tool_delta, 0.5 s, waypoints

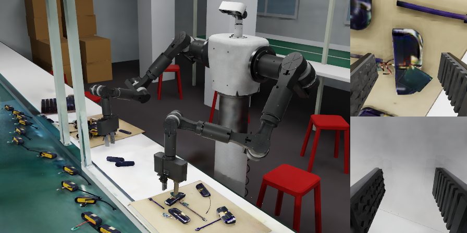R -349 834 1875, 5 100 -8, 46 4 88, 41. L -20 806 1349, -1 100 0, -77 -1 63, 53. Camera 872, 0 34 94, 100 0 0

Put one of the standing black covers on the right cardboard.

R386384479493508467499 L500500500500500500499
